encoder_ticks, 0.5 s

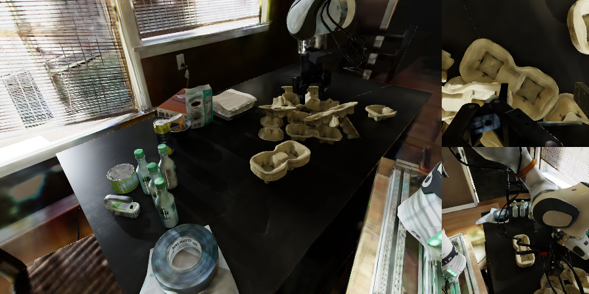R joints -4 13 -31 -130 1 131 1, 385 -289 199, -21 2 -98, 57 82 -10, 74. Camera 199 506 540, 50 -64 -58, -80 -59 -4
2008,2198,1693,564,2064,3537,2060,74

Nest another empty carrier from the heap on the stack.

1938,2344,1682,748,2069,3435,2034,74
